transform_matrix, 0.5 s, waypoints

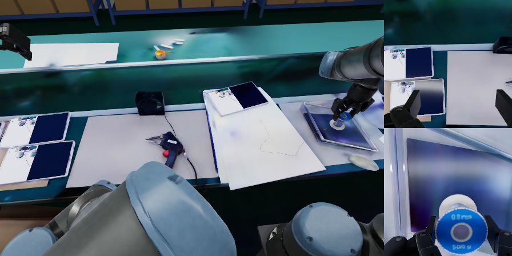R 432 -657 86, 0 0 -100, 1 -100 0, 58. L 378 368 445, 50 2 -86, 0 -100 -2, 87. Camera -120 -7 727, 65 -6 -75, -10 -100 0
right matrix: 1.000 0.005 0.004 0.432 0.005 -1.000 -0.004 -0.657 0.004 0.004 -1.000 0.086; gripper: 0.058
left matrix: 0.864 -0.003 0.504 0.378 -0.013 -1.000 0.016 0.368 0.504 -0.020 -0.863 0.445; gripper: 0.087

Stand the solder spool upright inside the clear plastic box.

right matrix: 1.000 0.005 0.002 0.431 0.005 -1.000 -0.002 -0.657 0.002 0.003 -1.000 0.059; gripper: 0.035
left gripper: 0.088
